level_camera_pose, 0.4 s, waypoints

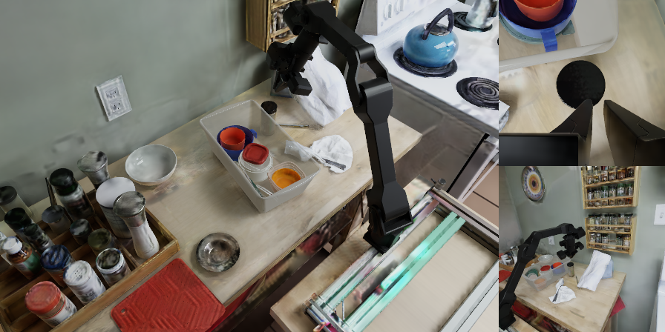R 83 648 870, -43 90 1, -32 -16 94, 8. Camera 815, 0 75 66, 100 0 0
R521662468457590501468484594008

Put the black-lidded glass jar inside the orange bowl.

R515682466465593487468501595074
